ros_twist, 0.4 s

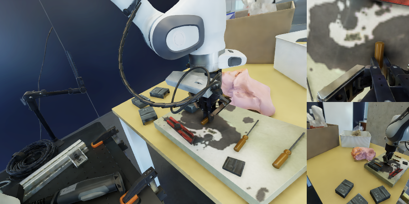R 609 -96 57, 0 0 -100, -5 100 0, 13. Camera 294 -361 377, 39 78 -49, 81 -55 -22

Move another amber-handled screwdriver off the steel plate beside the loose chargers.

twist: {linear: {x: -0.001, y: 0.003, z: 0.090}, angular: {x: 0.00, y: 0.00, z: 0.00}}
gripper: {position: 0.000}
